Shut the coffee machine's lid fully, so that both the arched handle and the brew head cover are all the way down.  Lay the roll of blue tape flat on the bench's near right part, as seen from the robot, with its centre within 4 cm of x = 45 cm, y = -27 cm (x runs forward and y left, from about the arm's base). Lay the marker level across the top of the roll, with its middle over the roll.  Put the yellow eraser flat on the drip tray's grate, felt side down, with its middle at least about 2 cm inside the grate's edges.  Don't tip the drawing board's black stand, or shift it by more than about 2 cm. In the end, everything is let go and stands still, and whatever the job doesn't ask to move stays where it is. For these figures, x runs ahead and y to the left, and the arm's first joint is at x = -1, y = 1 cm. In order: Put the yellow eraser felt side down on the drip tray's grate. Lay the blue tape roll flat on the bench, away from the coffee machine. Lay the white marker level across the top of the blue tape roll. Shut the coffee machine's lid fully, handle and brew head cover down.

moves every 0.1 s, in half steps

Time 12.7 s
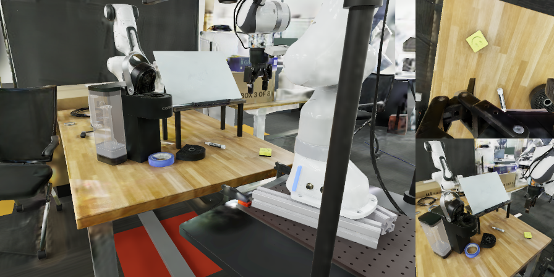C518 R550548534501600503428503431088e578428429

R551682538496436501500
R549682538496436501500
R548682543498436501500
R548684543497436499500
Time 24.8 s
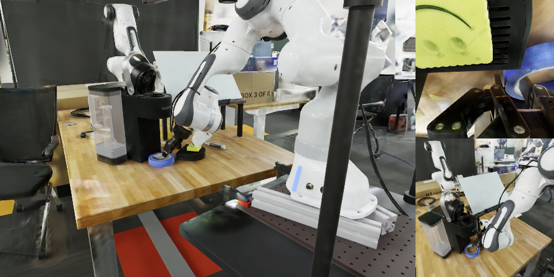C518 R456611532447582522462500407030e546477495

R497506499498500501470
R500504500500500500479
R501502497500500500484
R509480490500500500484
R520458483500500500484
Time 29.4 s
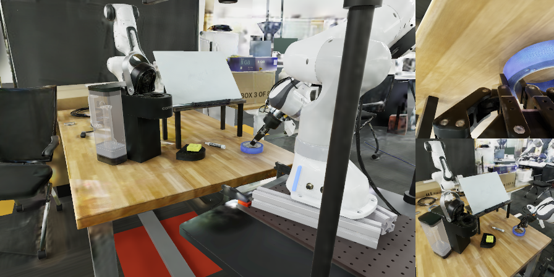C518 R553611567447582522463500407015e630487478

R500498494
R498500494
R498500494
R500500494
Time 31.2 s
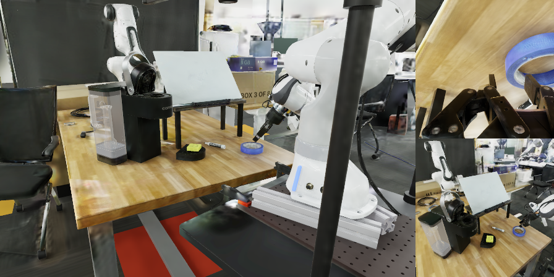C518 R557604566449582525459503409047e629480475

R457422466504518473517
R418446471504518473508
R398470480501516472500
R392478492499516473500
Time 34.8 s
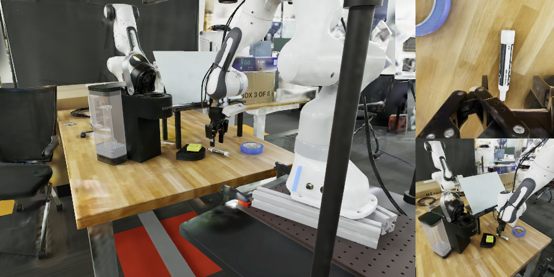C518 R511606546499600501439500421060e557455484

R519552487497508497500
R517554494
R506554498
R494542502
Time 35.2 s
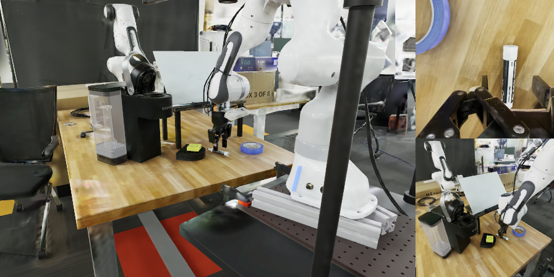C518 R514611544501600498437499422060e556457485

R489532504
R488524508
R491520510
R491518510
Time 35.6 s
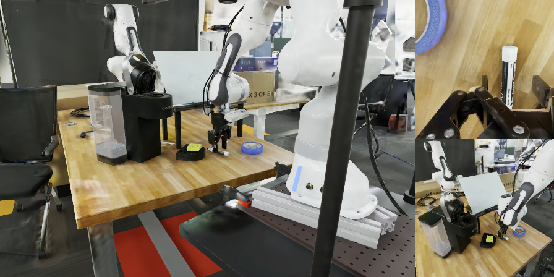C518 R514612544501600498437499423060e555458486

R492520507
R494518506503500501460
R495516504503500501460
R497510503503500501460
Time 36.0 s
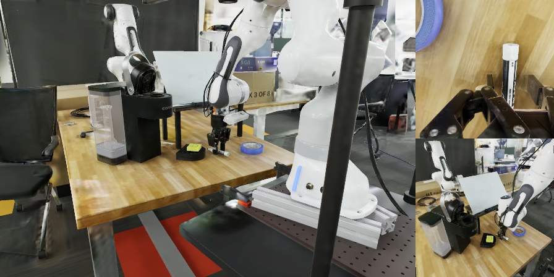C518 R513615545500600500436500423043e555460487

R499502503502500499460
R501498502500500500461
R500496500500500500470
R501470497500500500480
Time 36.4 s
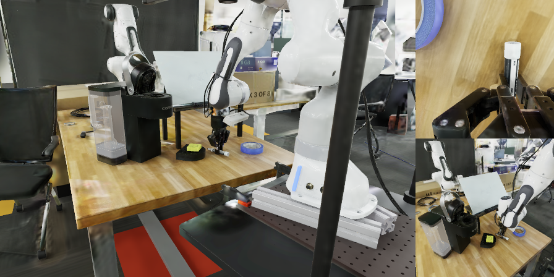C518 R513615546500600500436500423017e555460487

R501442496500500500483
R519404500499500498483
R538372500497500499483
R593382507
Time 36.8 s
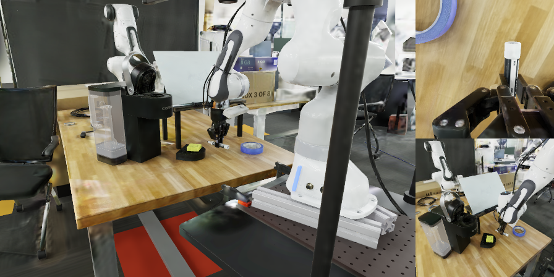C518 R514606549500600502436502423017e558455484

R641406511
R678444514494498500490
R692474513494498502490
R658510506492496503490
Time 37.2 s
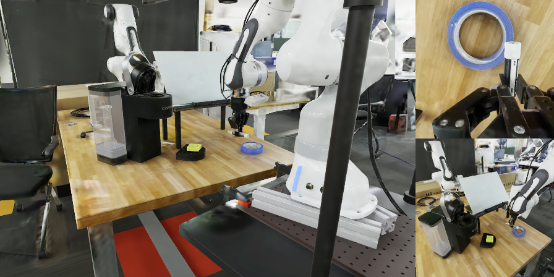C518 R539598556501600502435503424017e568449480

R623536501494496502490
R563548493495496504490
R522554490497496505490
R497548491497496505490
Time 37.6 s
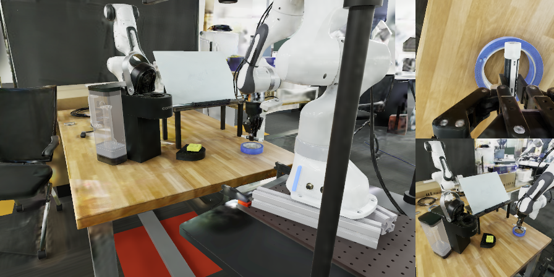C518 R551604556501600500435501424017e573452483

R492536496
R496520501
R499508504
R502502506
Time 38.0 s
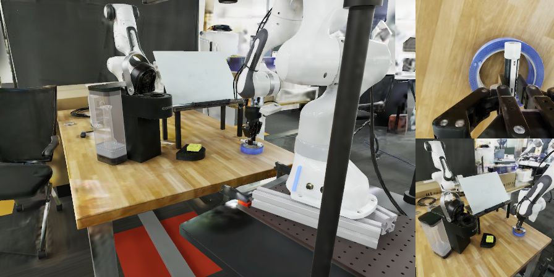C518 R551608555500600499435500424017e573454485

R501498504
hold
hold
hold
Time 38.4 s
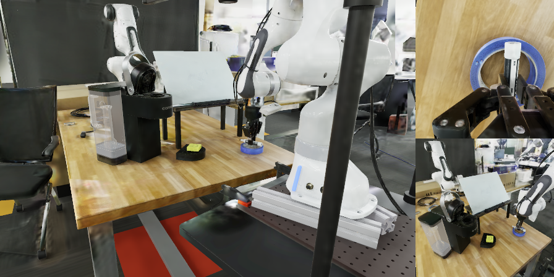C518 R551608556500600500436500423017e573454485

hold
hold
hold
hold
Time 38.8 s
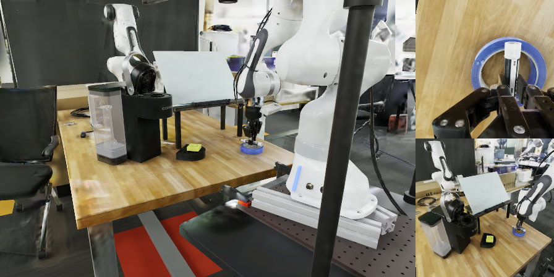C518 R551608556500600500437500423017e573454485

hold
R499498498500500500526
R500498500500500500526
R500498500500500500526
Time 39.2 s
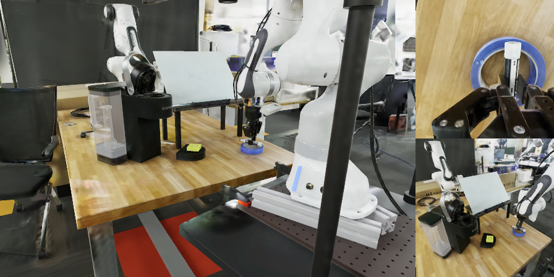C518 R551608556500600500437500423022e573454485

R500498500500500500524
R500472500500500500515
R500446500500500500507
R485406494503500501460
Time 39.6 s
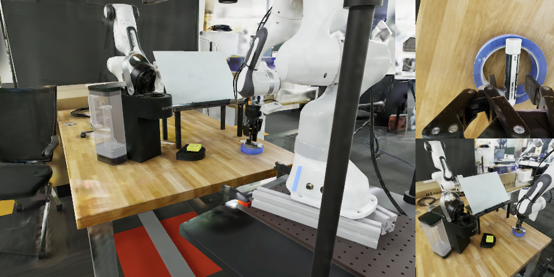C518 R551606557500600501436500423042e573454484

R471372484504498505460
R437352464502496506460
R414346447502496506464
R395348434502496506474
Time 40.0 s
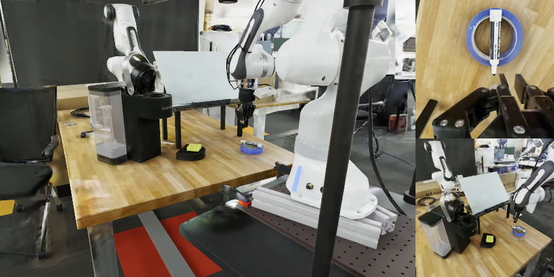C518 R541589559495600504437500422017e572445474

R387354428502496506483
R387360428502496506492
R388364432504496505500
R389366434504496505500
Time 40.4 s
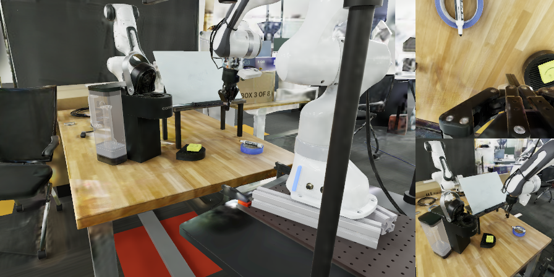C518 R518565551488599508439499420000e567435457

R390366438506496504500
R391368440506498504500
R390368442504500505500
R387366447504500505500
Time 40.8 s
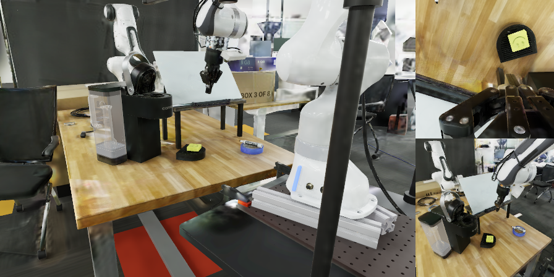C518 R498545544483598512442500418000e563431443

R385366452504500505500
R383368455504500505500
R382370456504502505500
R380372458502502506500
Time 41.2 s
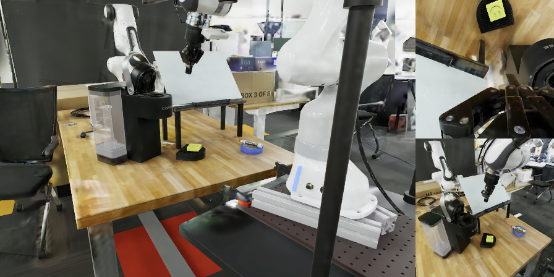C518 R478525538478596516444501417000e561430435

R380374463503502508500
R372382476503502508500
R365390487503500508500
R357410508
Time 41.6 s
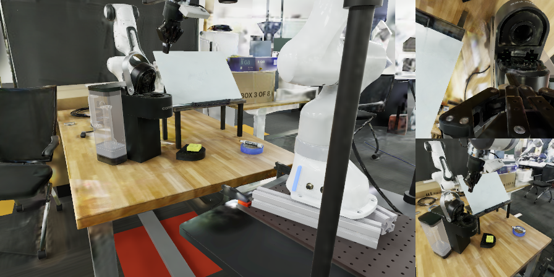C518 R457505532471594519446500416000e559430435

R349428528500502500500
R343452553
R337470572493504498500
R339492591493506498500
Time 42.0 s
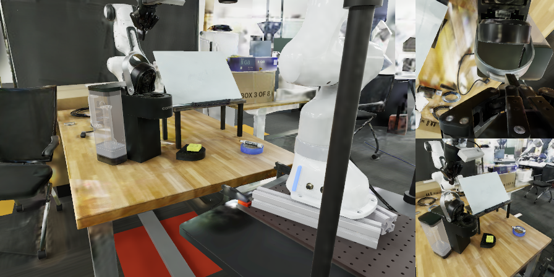C518 R435495534470593521447503415000e552435450

R342506602491508499500
R376538595493508498500
R408562584493510498500
R450582565495510497500
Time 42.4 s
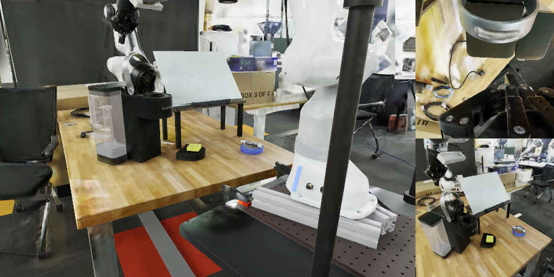C518 R415501542470594518448500414000e538449467

R481588551497510497500
R501578540501510497500
R507566533504510499500
R512542528506508498500
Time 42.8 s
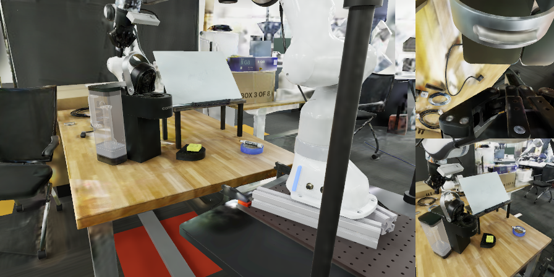C518 R412513545470594516448497415000e535455471

R516526522505508496500
R518512521505508496500
R518504521506508498500
R518504521506508498500
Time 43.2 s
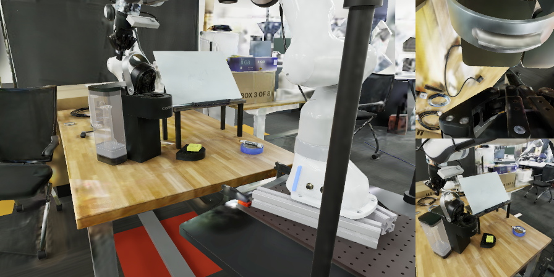C518 R412514545470594516448498415000e534455472

R518504521505508496500
R518506517503508497500
R515504512501506497500
R510502505
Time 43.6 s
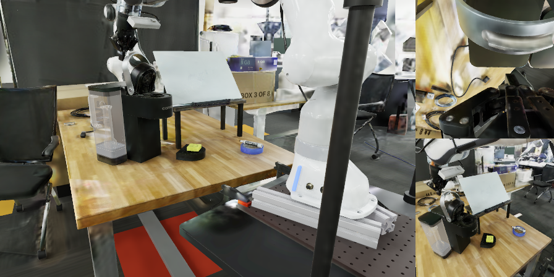C518 R413515548472594519445500417000e535455472

R507500502
R504498499
R501498497
R501498496
R501498496
R501498497
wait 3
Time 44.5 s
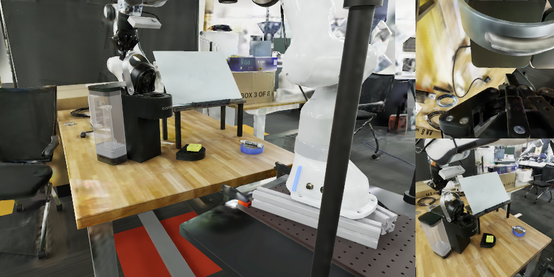C518 R414515548472594519444500417000e535454472

hold
R515498489
R529496480
R542494469
R550492462
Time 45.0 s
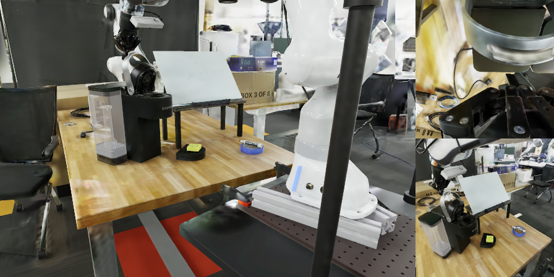C518 R417515546473594519445501417000e538451470

R557490455
R560488452
R572482446
R583476438
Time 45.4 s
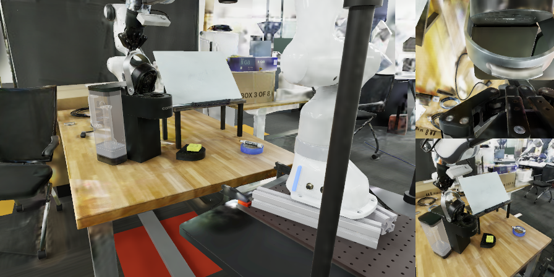C518 R425512541471594520443500418000e545444464

R598484429
R605490424
R609504423
R607516424
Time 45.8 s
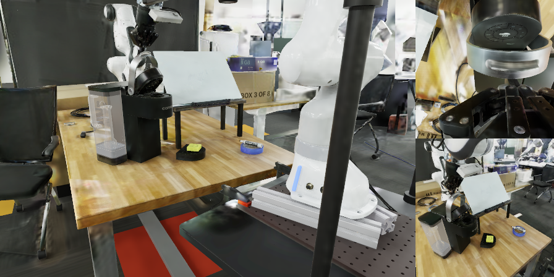C518 R437511533472594518443499418000e553435451

R604528427
R599536431
R589542438
R580546443
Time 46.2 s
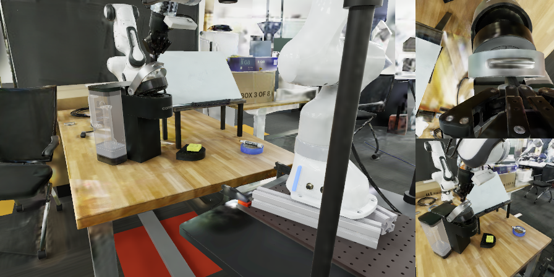C518 R449517524473595517443499418000e557431438

R565546455
R553544463505496503500
R539546472504496505500
R526546476504496505500
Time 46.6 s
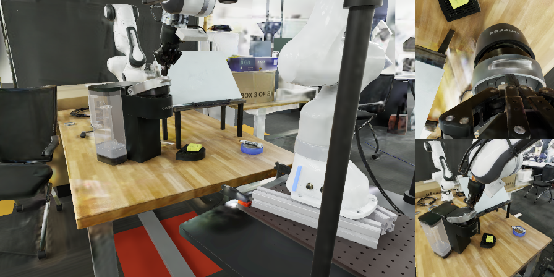C518 R460527518474595518443500418000e560429429

R511542482504494505500
R497536486502494506500
R486522490502494506500
R478512493501494508500
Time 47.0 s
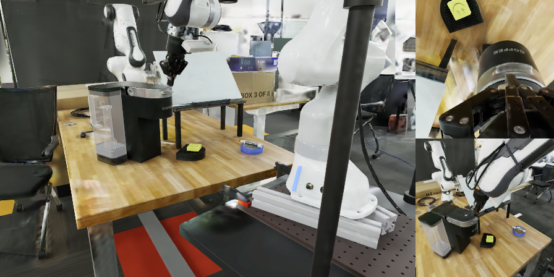C518 R465536516475595520442502419000e560429428

R471506495501494508500
R467504496501492508500
R465498497500492506500
R463494498500492506500
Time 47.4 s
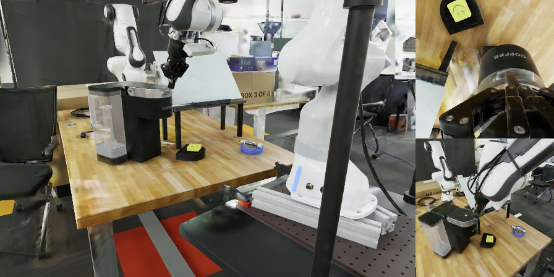C518 R466538516475595520442502419000e560429428

R464492500500492506500
R464492500500492506500
R464492500500492506500
R464492500500492506500
R468492498497494505500
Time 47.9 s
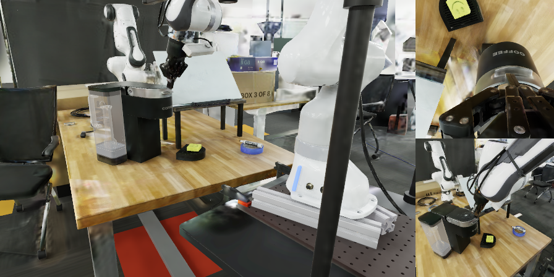C518 R464538516474594521443502418000e560429429

R474494498497496505500
R481498500
R491500503
R497500503
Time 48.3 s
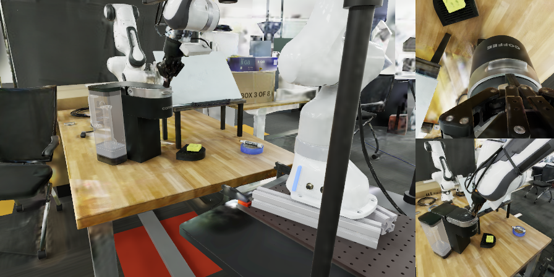C518 R461537516471594520445500417000e559430430

hold
hold
R504502499
R506502498
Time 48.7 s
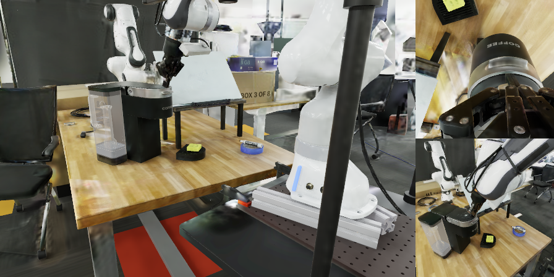C518 R461537516471594519444500417000e559430431

R506502498
R506502498
R506502498
R506502498
R506502498
R509478495499500498540
R514454491499500498540
R533418478499500498540
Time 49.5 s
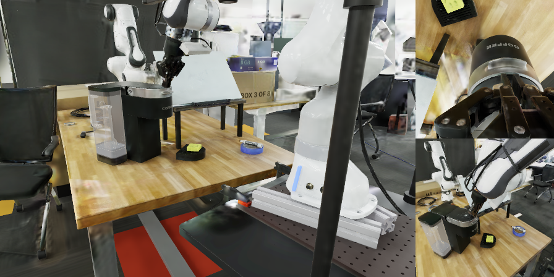C518 R462536515471594518445499417016e560429429

R550384468502500499540
R552380466504500499540
R549390464506500500540
R535424471506500498540
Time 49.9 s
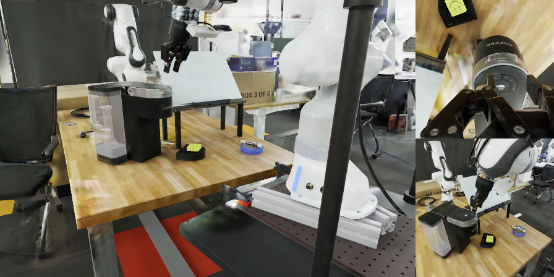C518 R467522512471594517445498417051e564429418

R525458481504502499540
R517482488504502499533
R513492494502502499524
R509494497502502499515
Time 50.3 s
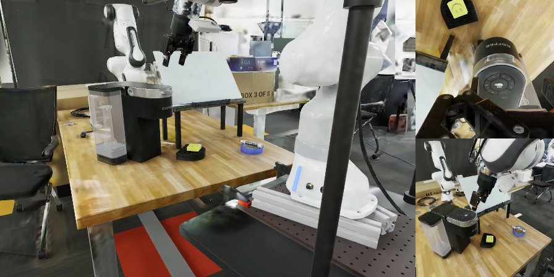C518 R469520511471594518445499417085e566429413

R508490497502500499506
R505488496
R505490496
R505494496
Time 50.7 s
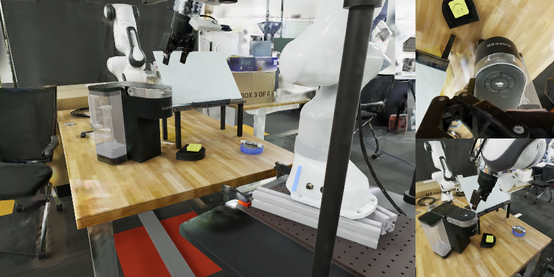C518 R470519511471594519445500417088e566429412

R503498497
hold
hold
hold
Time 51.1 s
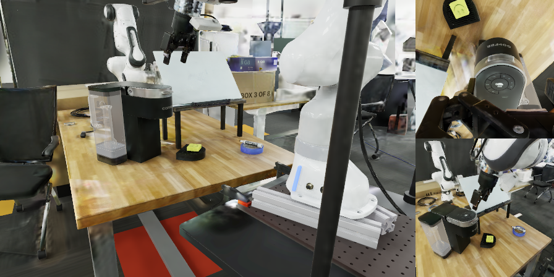C518 R470518510472594519445500417088e566430411

hold
hold
hold
hold
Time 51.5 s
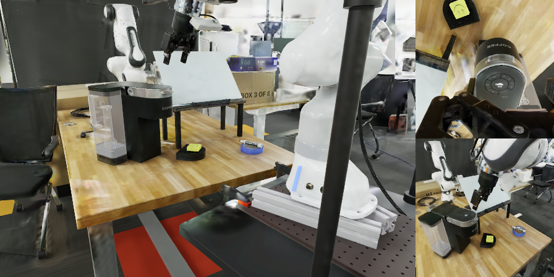C518 R470519510472594519445500417088e566430411

hold
hold
hold
hold
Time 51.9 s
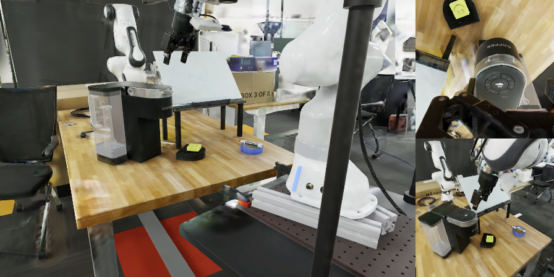C518 R470519510472594519445500417088e566430411

hold
hold
hold
hold
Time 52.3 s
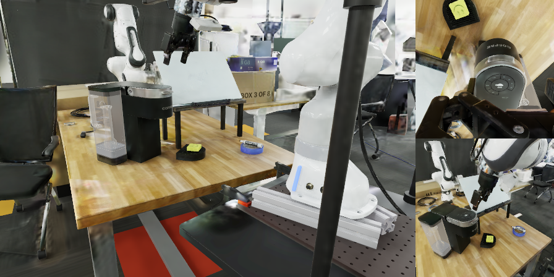C518 R470519510472594519445500417088e566430412

done
